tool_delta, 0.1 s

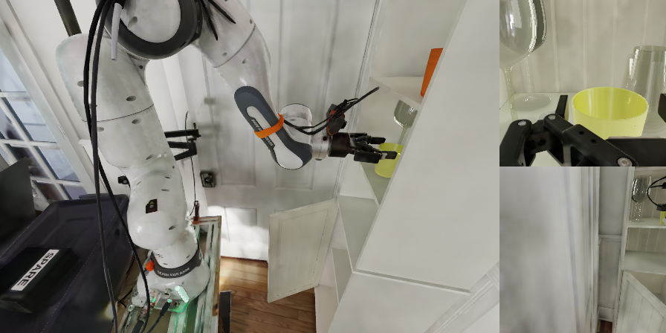R 390 266 507, 97 -1 -23, -23 0 -97, 88. Camera 355, -2 53 85, 100 4 0

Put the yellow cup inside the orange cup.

R497498524499499500500
